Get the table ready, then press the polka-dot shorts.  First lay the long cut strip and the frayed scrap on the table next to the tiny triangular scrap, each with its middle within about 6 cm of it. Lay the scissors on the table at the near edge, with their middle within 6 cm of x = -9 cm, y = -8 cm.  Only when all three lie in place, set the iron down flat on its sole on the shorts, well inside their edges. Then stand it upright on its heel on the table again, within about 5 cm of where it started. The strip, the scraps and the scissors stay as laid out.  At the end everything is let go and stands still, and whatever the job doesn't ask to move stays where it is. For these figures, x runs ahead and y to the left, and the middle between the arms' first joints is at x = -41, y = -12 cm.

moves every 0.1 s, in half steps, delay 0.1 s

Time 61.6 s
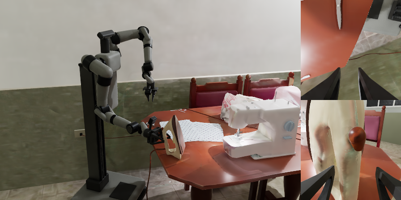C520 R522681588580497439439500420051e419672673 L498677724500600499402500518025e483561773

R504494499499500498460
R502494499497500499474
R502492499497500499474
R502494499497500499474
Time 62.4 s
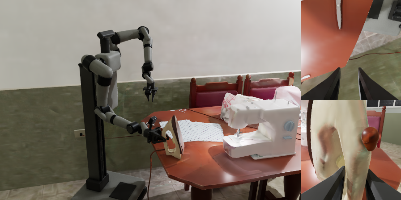C520 R522681588580497440440500420027e419672673 L498677724500600499402500518025e483561773

R502496499
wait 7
R512492498505500513490
R523484494507500527490
R532474489508500535490
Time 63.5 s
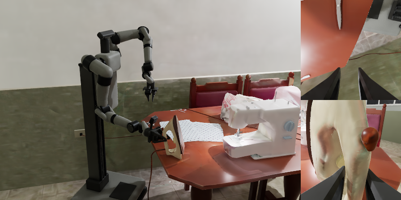C520 R524680587579503439439498420027e420672672 L498677724500600499402500518025e483561773

R535472490509500537490
R537466491509496537490
R539462490508492535490
R537458496505482532490
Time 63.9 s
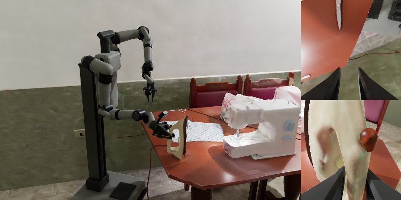C520 R530676585576528441442487419027e426669665 L498677724500600499402500518025e483561773

R537454504504474528490
R534454513500470523490
R535450520498468520490
R533450520497472516490
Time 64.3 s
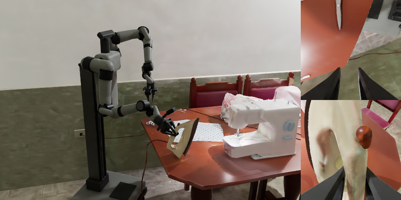C520 R536673587576548456461480410026e429663652 L498677724500600499402500518025e483561773

R528452518495478510490
R528456518496480508490
R518468515498484507490
R518470515498484507490
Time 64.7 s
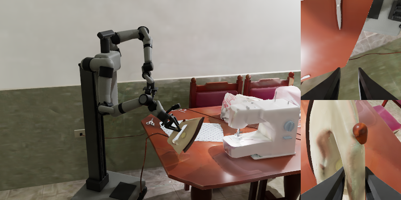C520 R540669591576556467477476406026e430658643 L498677724500600499402500518025e483561773

R522468520496482508490
R524466521497482510490
R521464516496484508490
R521468516496484506490
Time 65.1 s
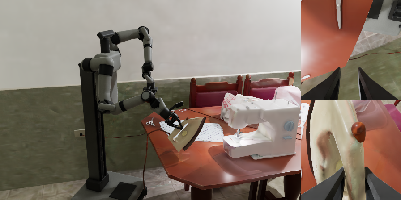C520 R543668595574562475490473404026e431653637 L498677724500600499402500518025e483561773

R519472519496484508490e513470476
R521476524497482510490
R519472519496484508490
R517470513494486506490
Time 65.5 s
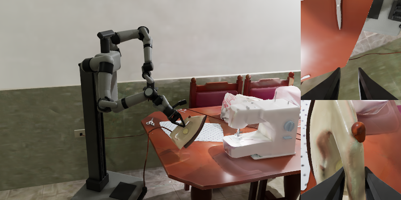C520 R546667600572568483504472404026e433647633 L498677724500600499402500518025e483561773

R518472515492486507490
R521478522493484509490
R520478520494484508490
R520474514494486506490
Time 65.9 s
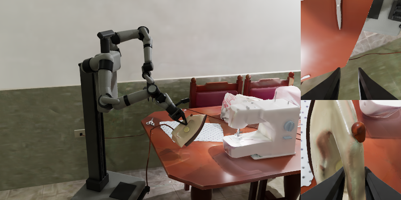C520 R549666605568573489517470406026e435641629 L498677724500600499402500518025e483561773

R520472514491486505490
R523472522491484505490
R523474524493482505490
R523474522493484505490
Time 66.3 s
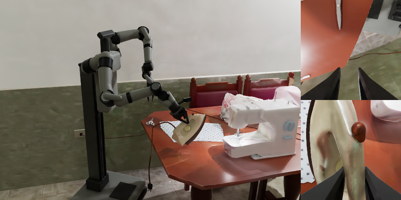C520 R551666609563577493529469409026e438635627 L498677724500600499402500518025e483561773

R519474519491484505490
R521474522491484505490
R521474522491484505490
R517474511494490502490
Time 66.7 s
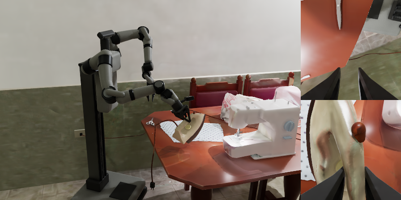C520 R554667614558581496541467415026e441630626 L498677724500600499402500518025e483561773

R517474513494490500490
R519478519492488503490
R519482529491484505490
R521478531491482505490
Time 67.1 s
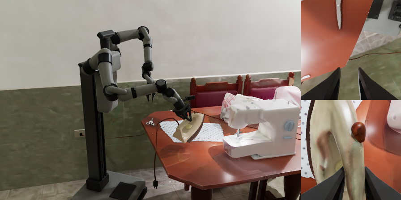C520 R555667617554584497549466420026e443626626 L498677724500600499402500518025e483561773

R520474520494488500490
R519472517494490500490
R518478521492488501490
R520482531492484503490
